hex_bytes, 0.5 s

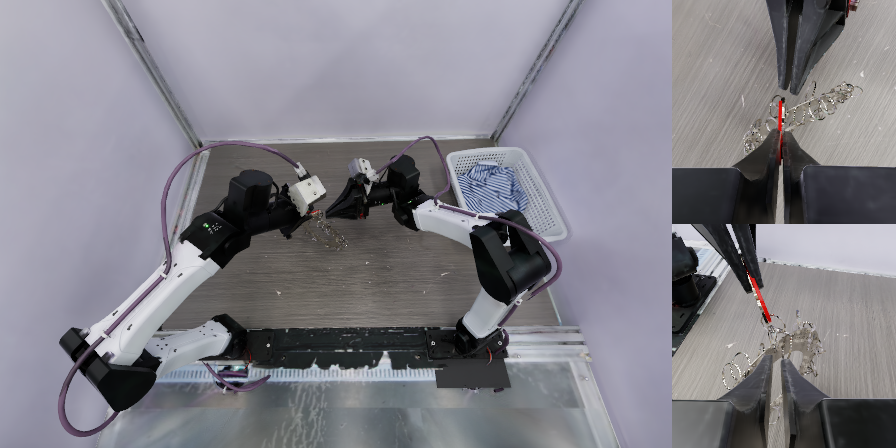R -32 635 397, -98 1 -22, -22 1 98, 8. L -80 594 366, 67 52 53, 50 21 -84, 3. Camera 856, -2 87 49, 100 3 0

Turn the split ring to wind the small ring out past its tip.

800800800800800800E73800800800800800800FFF
